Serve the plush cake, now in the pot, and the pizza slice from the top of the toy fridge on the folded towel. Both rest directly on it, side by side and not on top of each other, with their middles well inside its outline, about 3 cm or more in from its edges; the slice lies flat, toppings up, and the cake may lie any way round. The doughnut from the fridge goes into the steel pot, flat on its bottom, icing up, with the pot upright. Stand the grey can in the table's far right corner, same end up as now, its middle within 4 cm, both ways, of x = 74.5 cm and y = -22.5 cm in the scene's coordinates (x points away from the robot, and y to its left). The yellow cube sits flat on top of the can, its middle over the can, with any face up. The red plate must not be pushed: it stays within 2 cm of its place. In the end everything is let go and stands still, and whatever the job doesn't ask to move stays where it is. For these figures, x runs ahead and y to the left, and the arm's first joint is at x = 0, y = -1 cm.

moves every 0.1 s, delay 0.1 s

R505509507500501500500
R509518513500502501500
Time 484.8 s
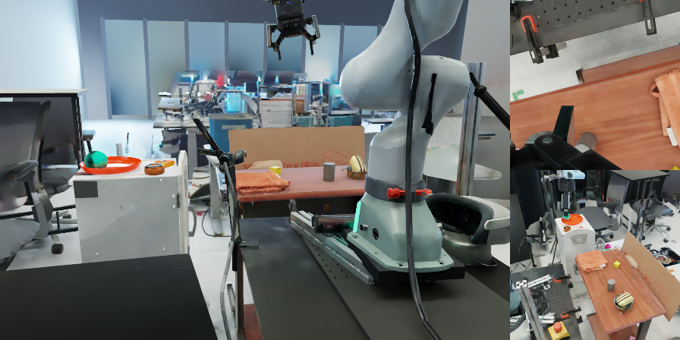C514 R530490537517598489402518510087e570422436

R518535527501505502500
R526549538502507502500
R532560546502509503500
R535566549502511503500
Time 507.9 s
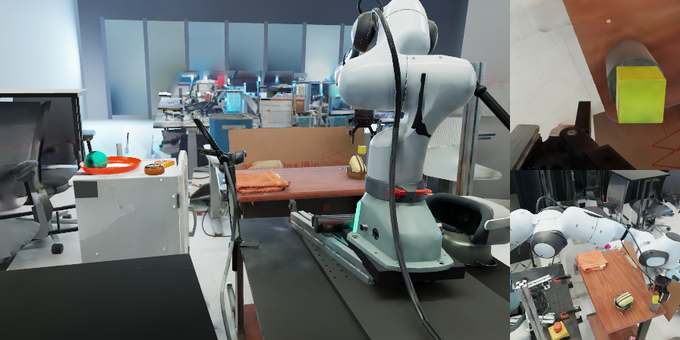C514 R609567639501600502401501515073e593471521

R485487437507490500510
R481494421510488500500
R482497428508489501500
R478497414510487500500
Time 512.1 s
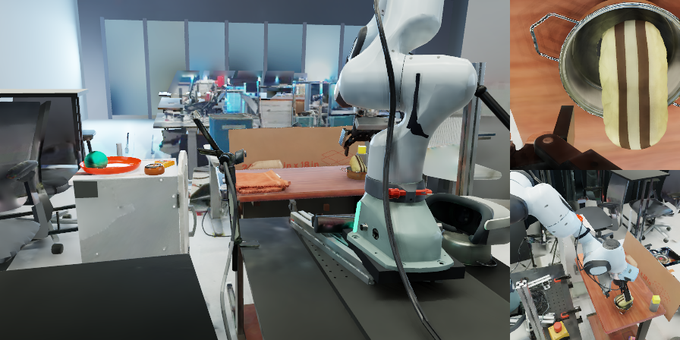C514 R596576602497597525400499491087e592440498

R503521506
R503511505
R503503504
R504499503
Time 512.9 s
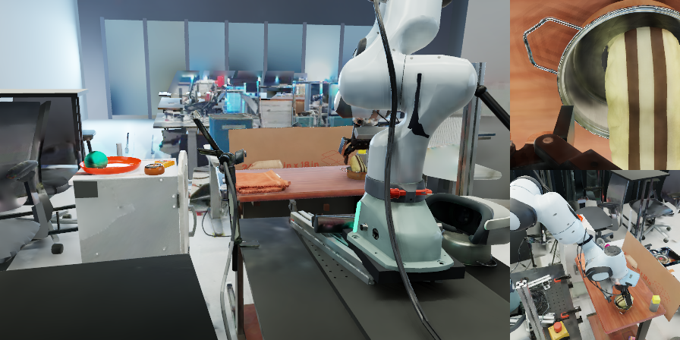C514 R596583604497597525400500490086e593444503

R500499499500500500460
R500499499500500500460
R500499499500500500460
R500499499500500500460
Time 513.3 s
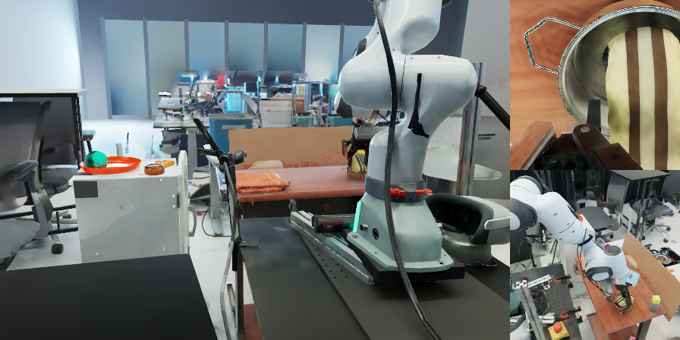C514 R596583604498597526400500490052e593444503

R500499499500500500460
R500500499500500500461
R500500499500500500466
R500500499500500500466
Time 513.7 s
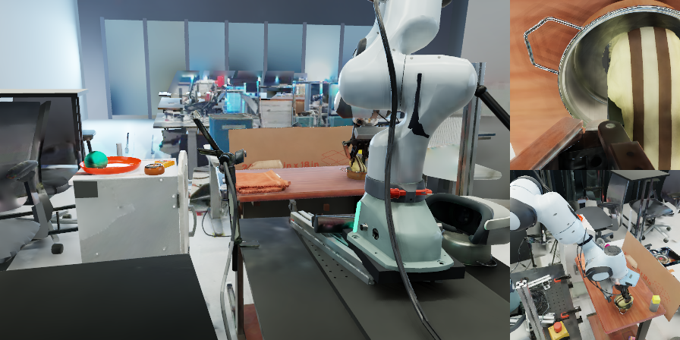C514 R596583604498597526400500490034e593444502

R500487497500500500466
R500474496
R496459492498500500490
R490450486496499500490
R468454476493499500490
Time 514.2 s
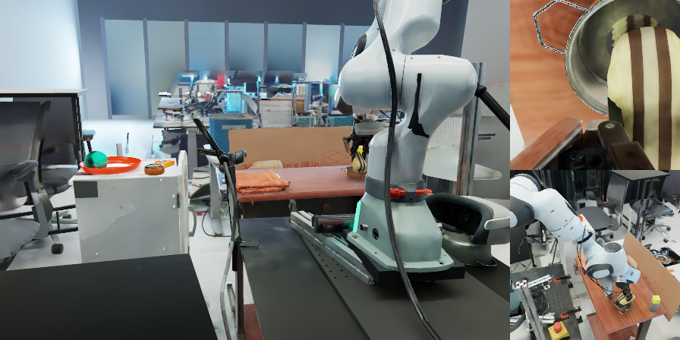C514 R597575605499597526401501490034e591441499

R448462469491499500490
R427477463487498500490
R416488460485497500490
R412496460483496499490
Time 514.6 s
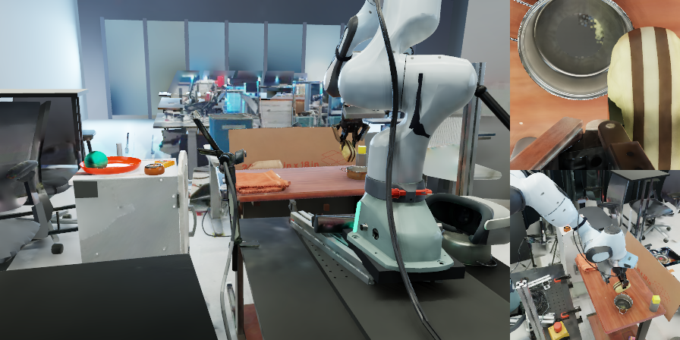C514 R582566600499598519401501488034e586435493

R414500462482496498490
R417501464482496497490
R418500469482496497490
R418501472482496497490
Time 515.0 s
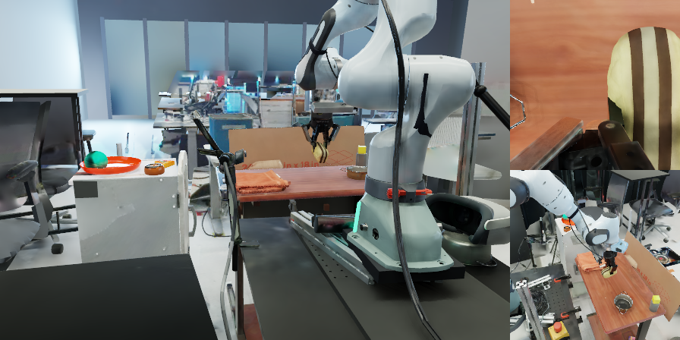C514 R555566589500600502401500484034e577434492

R417503475482496497490
R415509478483497497490
R413514481483497498490
R426524485486498498490
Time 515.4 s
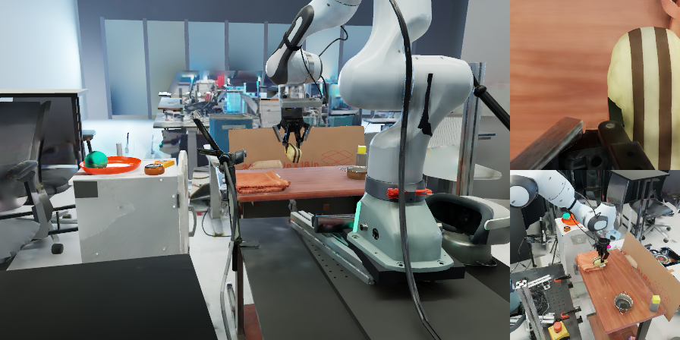C514 R530566580504599487402501480034e569437496

R440533489487498499490
R464534495490499499490
R481531499492499500490
R492524500495500500490
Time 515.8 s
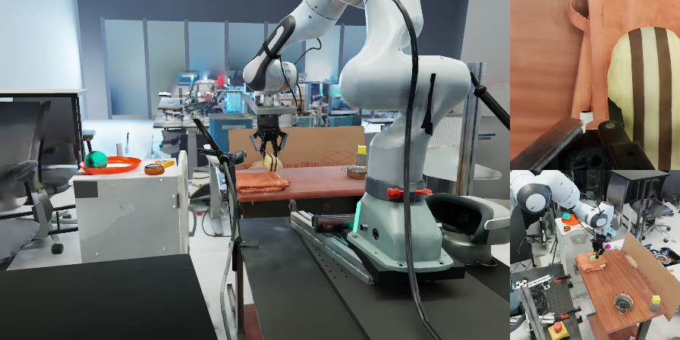C514 R513574576506597478403501478034e563444504

R498518498496500500490
R498510498
R498504499
R497501501
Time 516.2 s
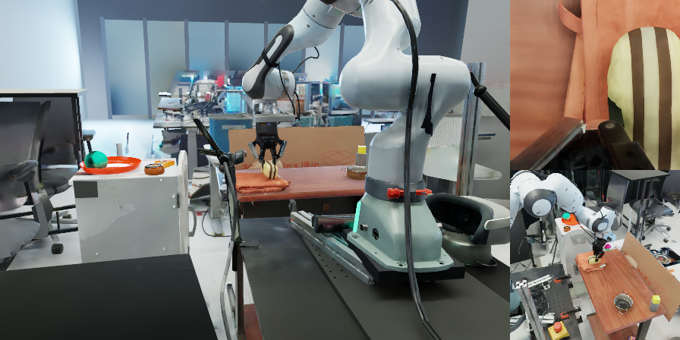C514 R512580575506597475402501478034e562448508

R497500501
R497500501
R497501500
R497501500498500500540
R497501499498499500540
R498500499498499500540
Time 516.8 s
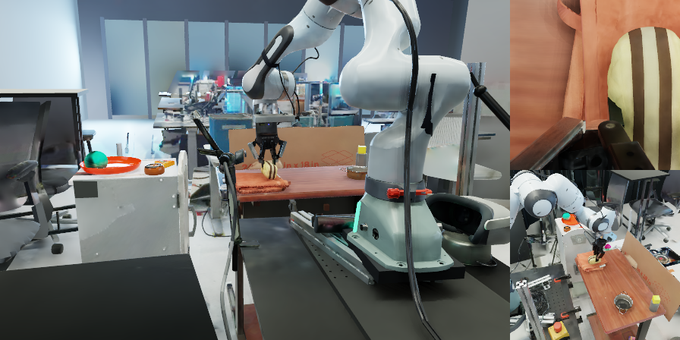C514 R512580576506597475402501478038e562449508

R498499498499499500532
R498499498499499500523
R498499498500499501515
R499499499500499501506
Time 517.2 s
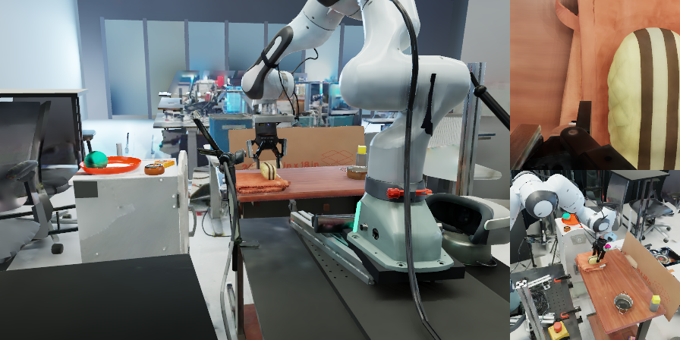C514 R512580575506596474402501478071e562449509

hold
hold
hold
R501486501
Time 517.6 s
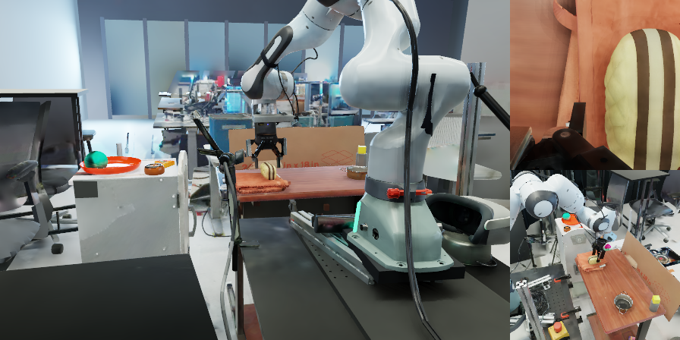C514 R511580575506596474403500477074e562449509

R500473503
R493455503501495500514
R487440502502490501514
R465441495503481501511
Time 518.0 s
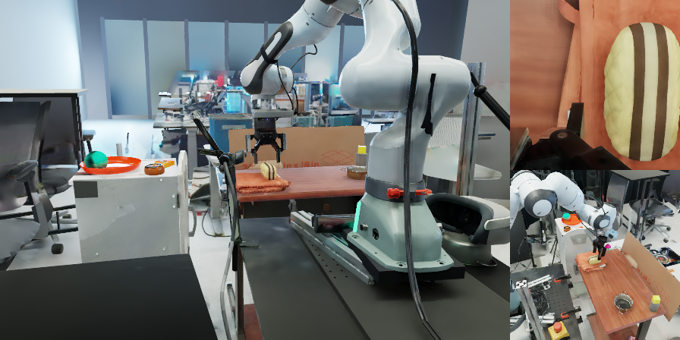C514 R510574577507597475403500474081e562448507

R448447488504474502500
R431464481505467502500
R422478478507461502500
R418488477507457503500
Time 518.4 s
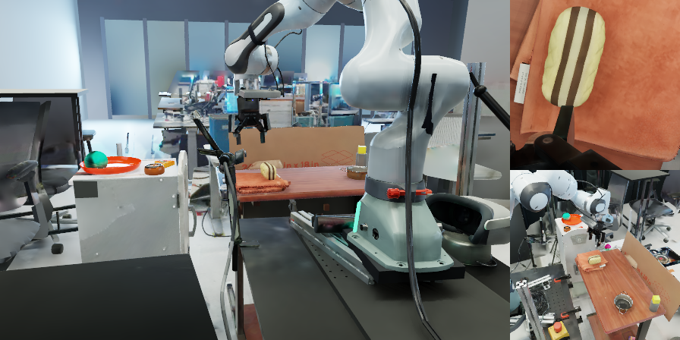C514 R494559574509598482414499449087e558444502

R417493479506454505500
R415496483505453506500
R413497486505453508500
R411499488504455509500
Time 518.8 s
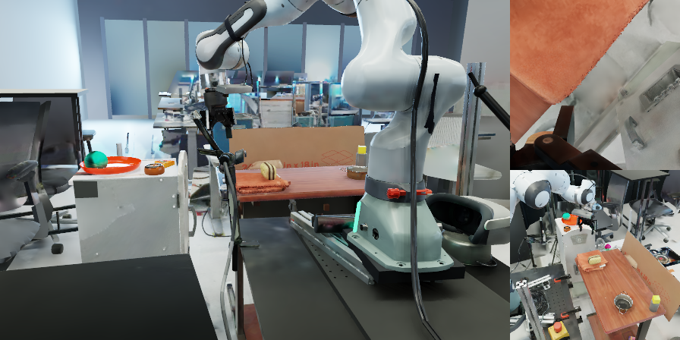C514 R468554565512599493447500415087e550446501

R409499487503456509500
R409502487502460508500
R410506487501464508500
R427516491500472506500
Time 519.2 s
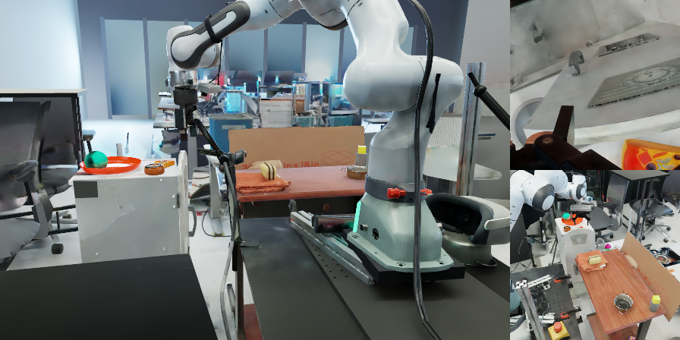C514 R443553559505600500488500401087e541452502

R444524494499479504500
R466521500499488502500
R480513504499494501500
R489505505500497501500
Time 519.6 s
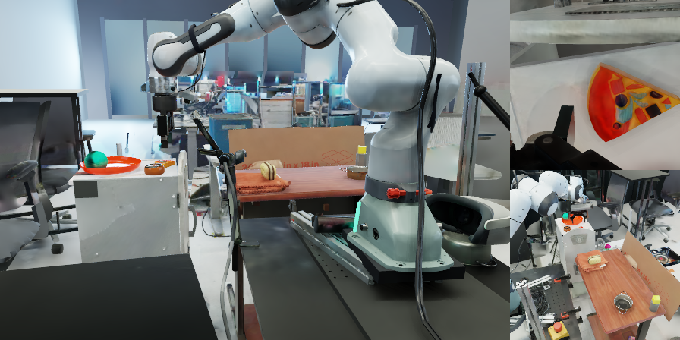C514 R428558556501600499508499400087e532461504

R492499504
R493497501
R494497499
R495499498
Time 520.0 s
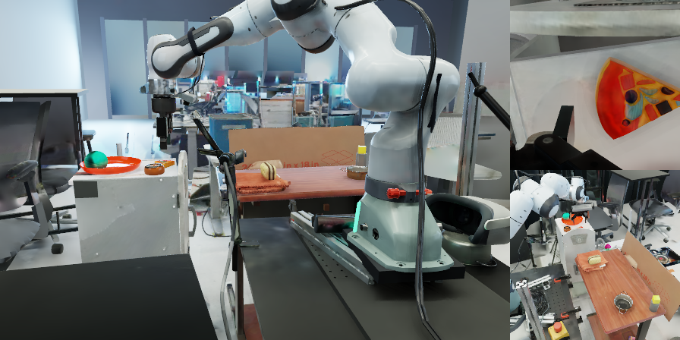C514 R427559558501600499510499400087e531464505

R496500498
R498501499
hold
hold
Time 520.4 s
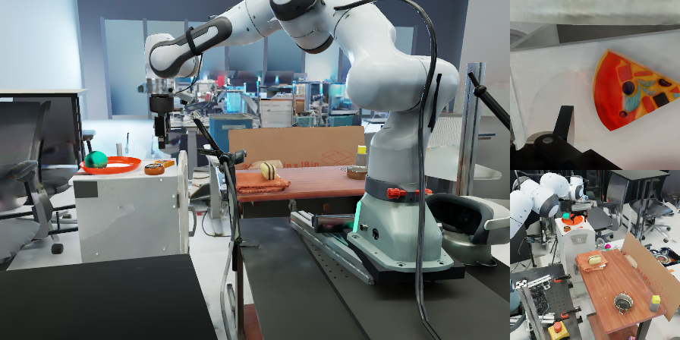C514 R426559557501600500511500401087e530464505

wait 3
R499509500
R497519499
R495529498500499500500
R494536498
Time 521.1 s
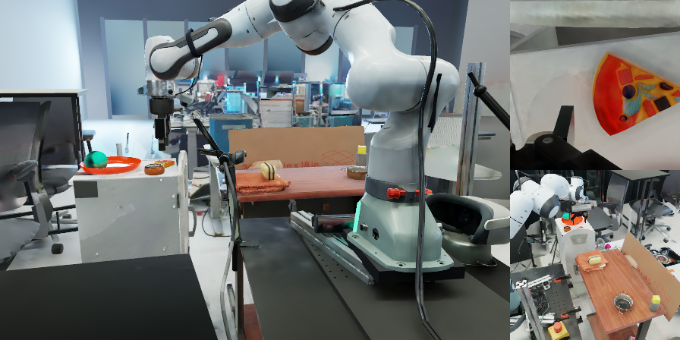C514 R426561557501600499511499401087e530465505

R494535499
R497531501
R498520502
R498510503
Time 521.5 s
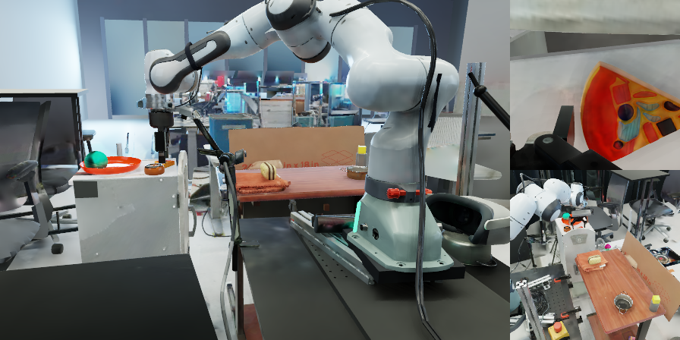C514 R426571556502600498513497401087e529470507

R498503503
R498500503
R498500503
R498500503
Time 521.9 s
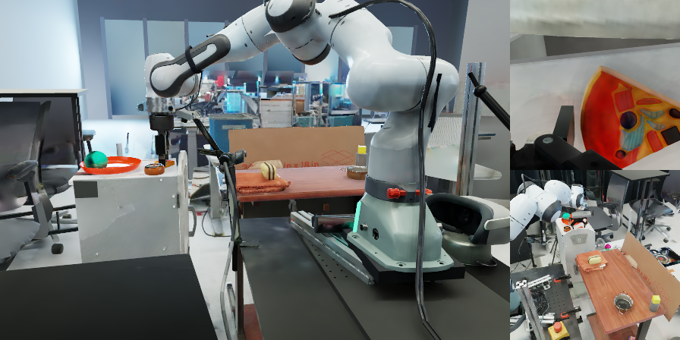C514 R426573556501600498513498401087e528471507

R499500502
hold
R502499499501500500460
R502498499501500500460
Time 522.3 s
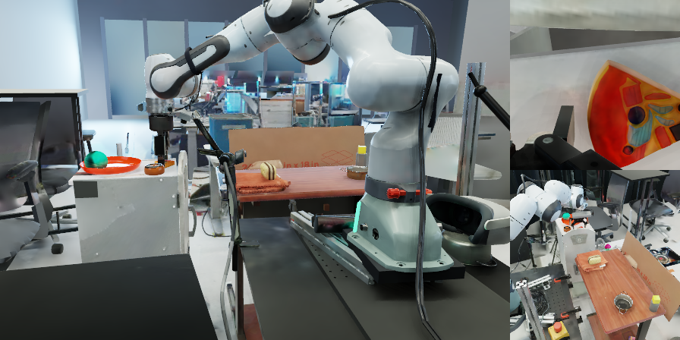C514 R424573557500600499512499401086e528471507

R503498499500500500460
R504498499500500499460
R503499498500500499460
R502500498500500500460
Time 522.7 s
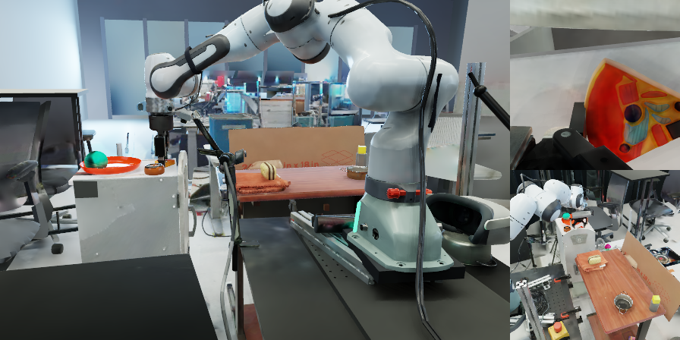C514 R425573557500600500512500401074e528470507

R501500498500500500460
hold
hold
hold
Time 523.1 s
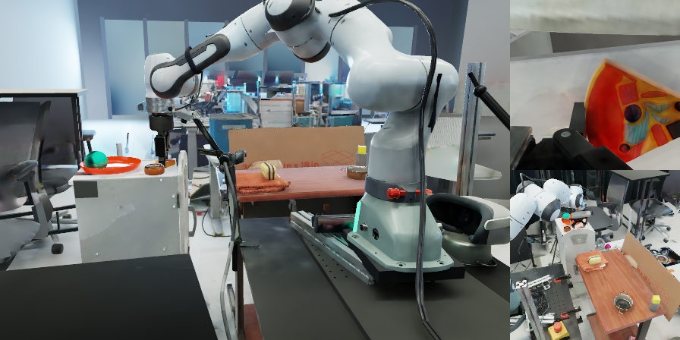C514 R425573556501600500512500401074e528470506

hold
R498488500
R497477500
R499457500
R503442499
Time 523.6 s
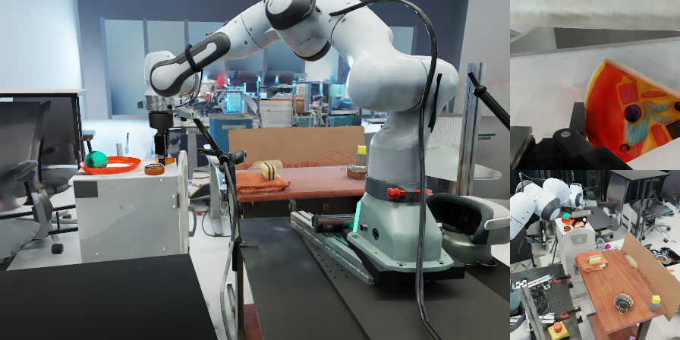C514 R425570557500600502512502401074e529468506

R517442499497499499490
R530447500497498499490
R553467503497497499490
R571485504496496499490
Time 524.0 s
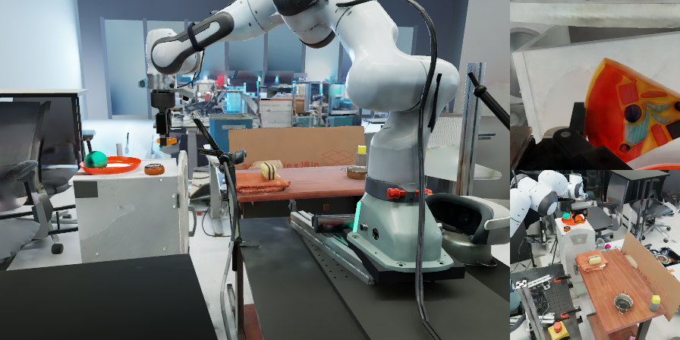C514 R430552560500600503511503401074e535458504

R583498504496496499490
R587504503497495500490
R587506502498495500490
R585505500499495500490
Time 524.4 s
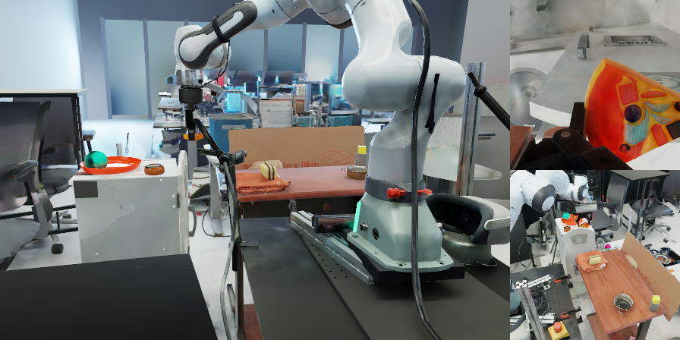C514 R455553565501600501512501401074e549447502

R583505499499495500490
R581505499499495501490
R572516498499495501490
R563527498499495501490
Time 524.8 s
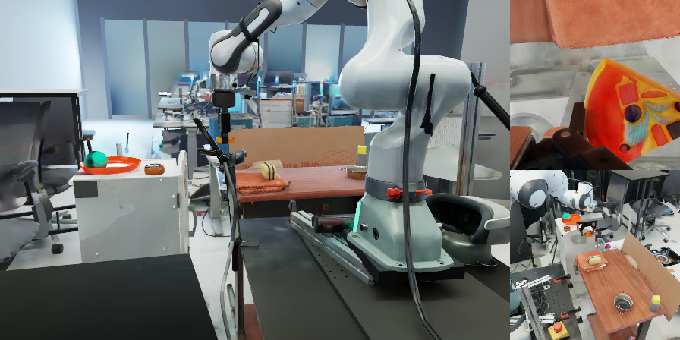C514 R478556568502600501514500401074e560440498

R543546497499495501490
R527561499499495502490
R511564500500494502490
R499563501500494502490
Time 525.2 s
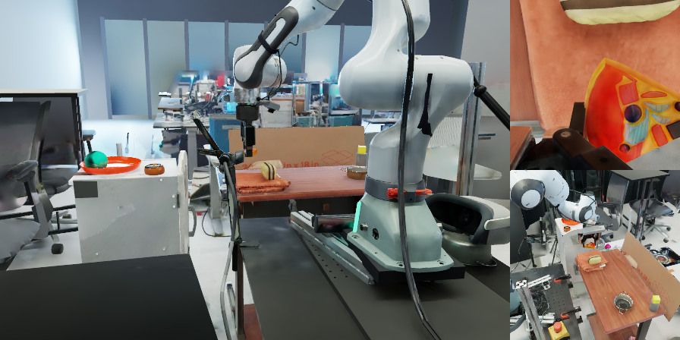C514 R495568568502600501515500401074e566439498

R491549502499496502490
R487536502499497501490
R487524502
R488517504
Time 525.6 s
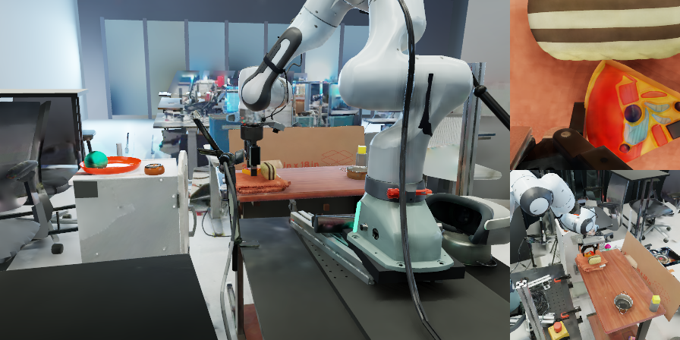C514 R497583566501600499518499402074e565444504

R488511505
R488508506
R488506507
R488505507
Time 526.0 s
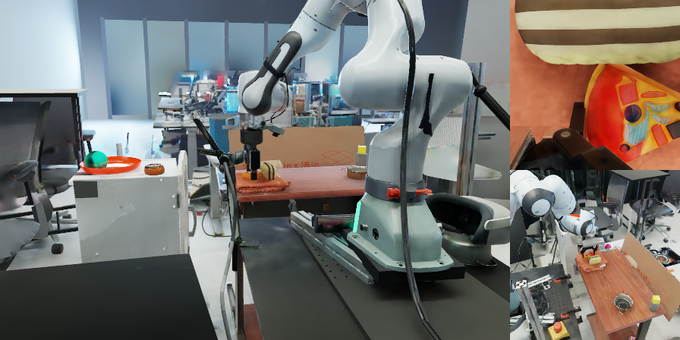C514 R497585566502600499518499402074e565446506

R488505507
R488505507
R489505506500499501514
R492504504500500501514
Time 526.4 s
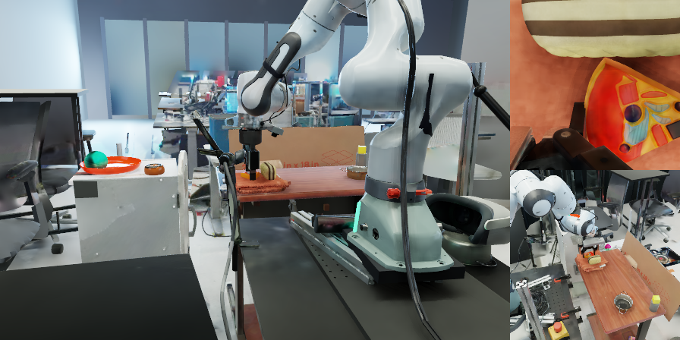C514 R496586567501600500519500402074e564446506

R496502503500500501514
R499500501500500500509
hold
R502498499
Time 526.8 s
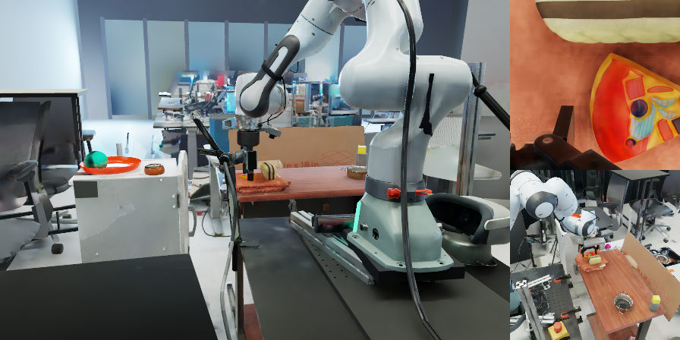C514 R494587568500600500519500402087e564448508

R502498499
R502498499
R502498499
R502498499
R502498499
R502498499
R502498499
R502498499
R502498499
R502499498
R502499498
R502500498
R502500497
R501500498
R501500498
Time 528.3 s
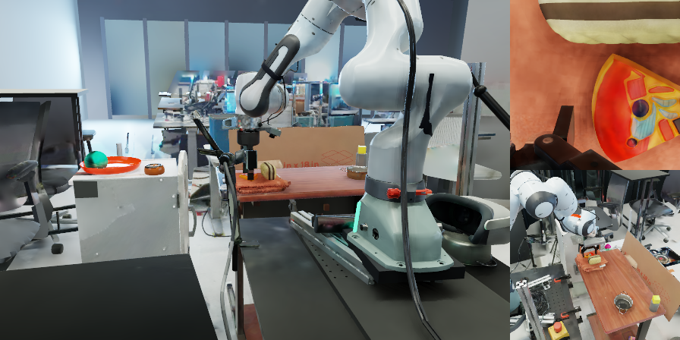C514 R494586568501600500519500402087e564448508

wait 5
R499488500
R499476500
R488462495500502499500
R476452489500504498500
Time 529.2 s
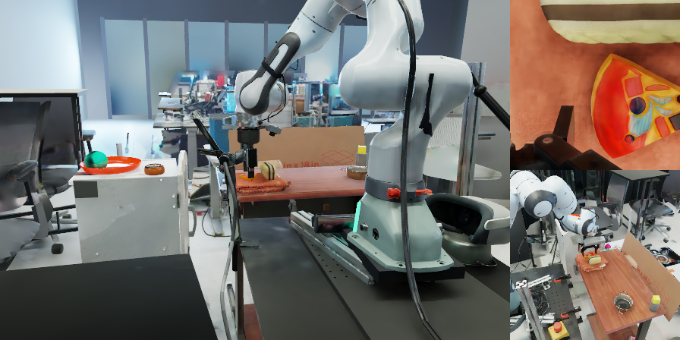C514 R494584568501600501519500402087e564446506

R456451479500507497500
R441452474500509496500
R429458470500510494500
R423463470499512494500
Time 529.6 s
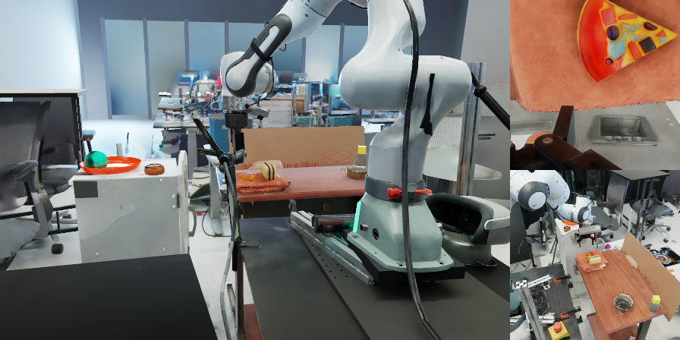C514 R484570562506600502513501401087e560441500

R421467471499513494500
R420470473498514494500
R419474475497515494500
R418478476496515494500
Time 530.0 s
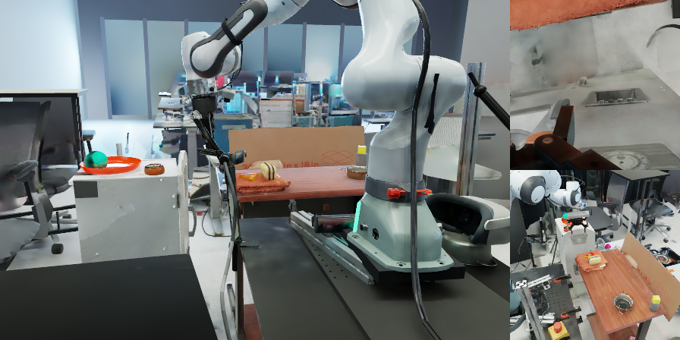C514 R462556552514599504502503400087e548442495

R416481477495515494500
R415483477495515494500
R417490477494513494500
R420497477494512495500
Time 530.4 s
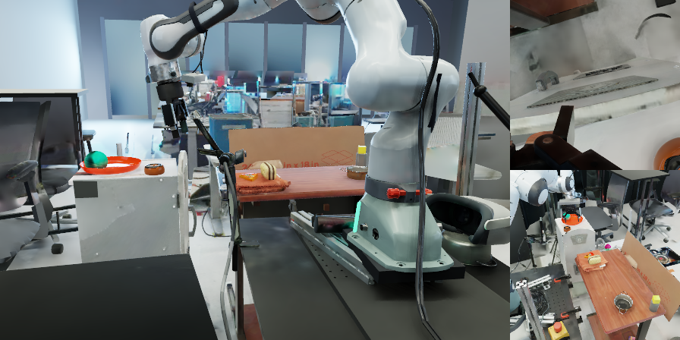C514 R441546543522598502489504401087e534450495

R434515481494510496500
R446529487495510498500
R466539496496508500500
R483547500497507499500
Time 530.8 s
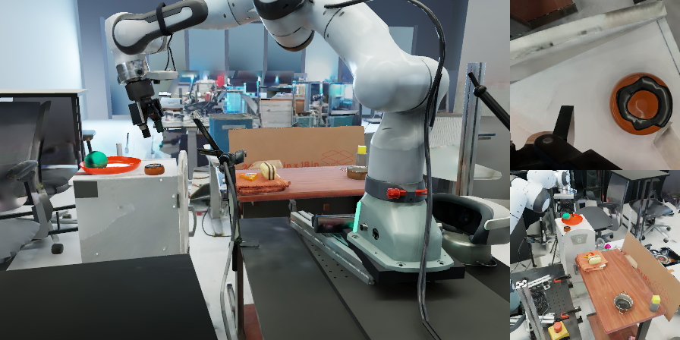C514 R425547534527596497481502402087e518465493

R492537502497505500500
R493524503498503500500
R490512503
R489506503
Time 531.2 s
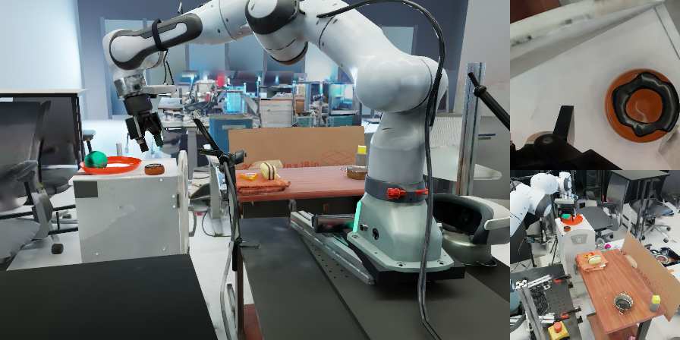C514 R424556534529595494477501403087e514472494

R490506502
R491507500
R492508500
R494506500
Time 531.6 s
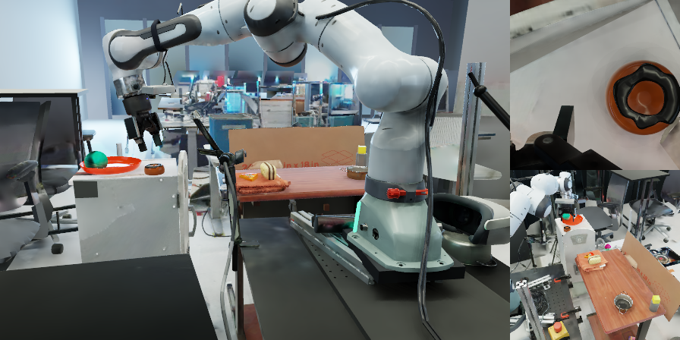C514 R423556534528596494476501403087e514474494

R497502501
R499499501
R501497500
R502497500
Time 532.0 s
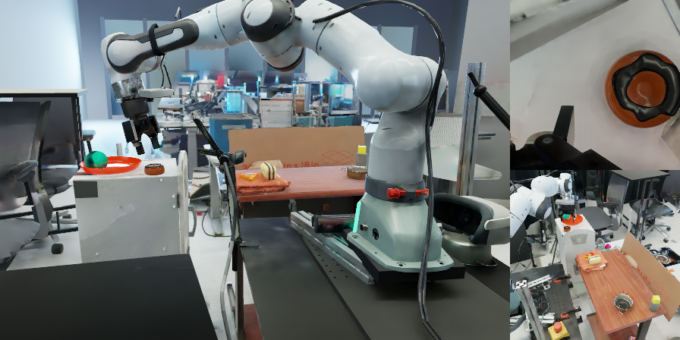C514 R421558535528596493476500403087e512476493

R502498499
R502499499
R502499499
R502499499
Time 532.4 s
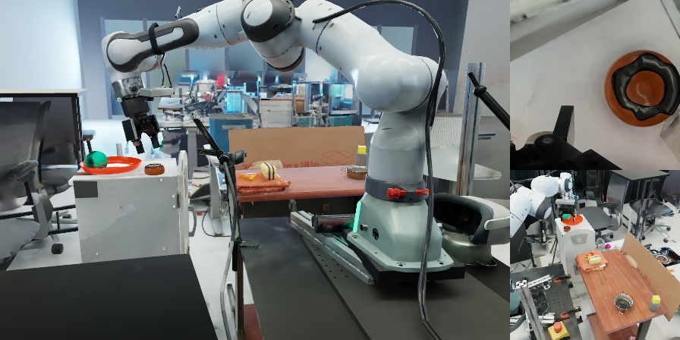C514 R421558535527596493476500403087e512476493

hold
hold
hold
hold
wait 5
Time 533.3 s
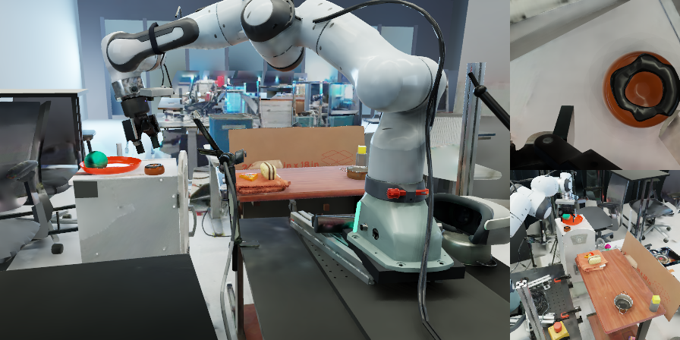C514 R421557534528596493476500403087e512476493

hold
hold
hold
hold
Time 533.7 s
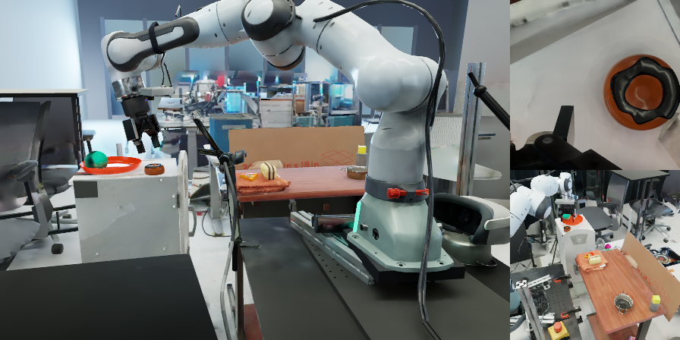C514 R422557534528596493477500403087e512475493

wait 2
R498501500
R497510499
R496520498
R498531497
R500539496
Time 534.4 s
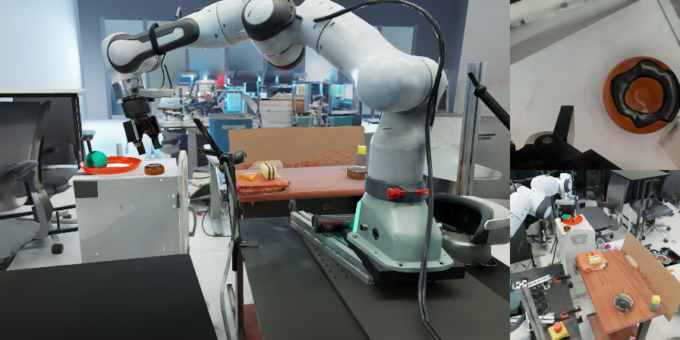C514 R422559534528596493477500403087e513475493

R503538496
R506534496
R504522498
R502511499
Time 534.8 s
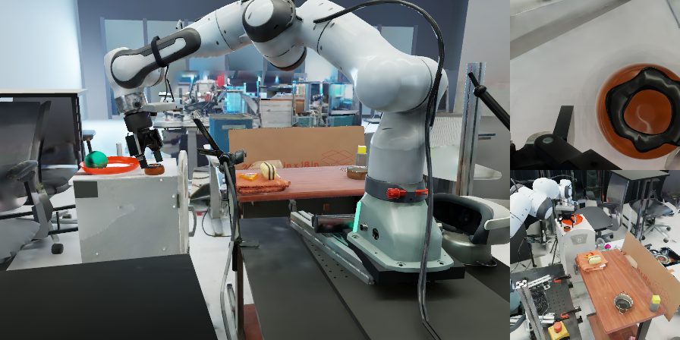C514 R424569533528596492477499403087e513476495

R499503500
R497500500
R497499500
R497499500
